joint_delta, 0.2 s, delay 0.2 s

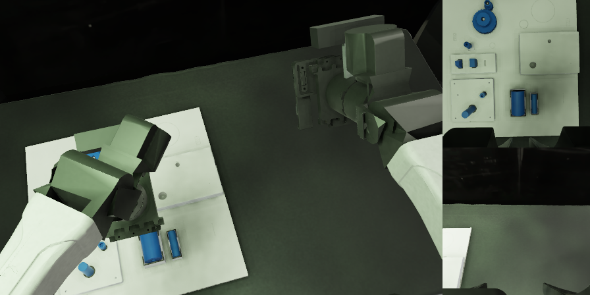R joints -1 73 72 -41 -1 0, 340 -254 227, 75 0 -66, -1 -100 -1, 74. L joints -39 88 82 -69 -12 -37, 232 75 167, 33 0 -94, -1 -100 0, 22. Camera -2 -2 819, 46 -11 -88, -25 -97 -1

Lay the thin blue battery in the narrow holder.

L504480501498487502501
